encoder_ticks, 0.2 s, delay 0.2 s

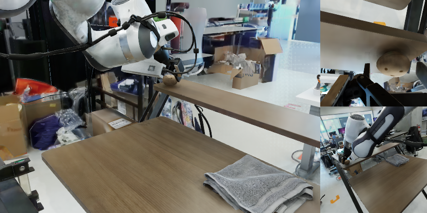R joints 9 77 19 -49 -41 165 22, 870 325 157, 63 23 -74, -34 94 0, 72. Camera 252 -398 395, 59 73 -34, 78 -62 0
2153,2927,2259,1487,1583,3927,2299,72

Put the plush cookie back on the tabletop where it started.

2164,2994,2297,1597,1615,3870,2231,72
